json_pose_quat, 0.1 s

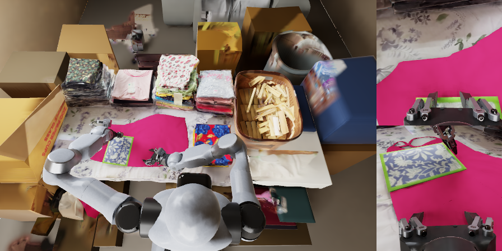R 431 297 10, 36 71 -60, 89 -45 0, 77. L 567 493 27, 48 -4 -88, -8 -100 0, 42. Camera -94 18 1323, 50 1 -86, 4 -100 2
{"right": {"position": [0.431, 0.297, 0.010], "rotation": [0.234, -0.762, -0.469, -0.380], "gripper": 0.077}, "left": {"position": [0.567, 0.493, 0.027], "rotation": [0.012, 0.968, -0.040, 0.247], "gripper": 0.042}}

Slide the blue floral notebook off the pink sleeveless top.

{"right": {"position": [0.429, 0.295, 0.006], "rotation": [0.231, -0.765, -0.469, -0.376], "gripper": 0.076}, "left": {"position": [0.534, 0.493, 0.024], "rotation": [0.013, 0.969, -0.041, 0.244], "gripper": 0.041}}
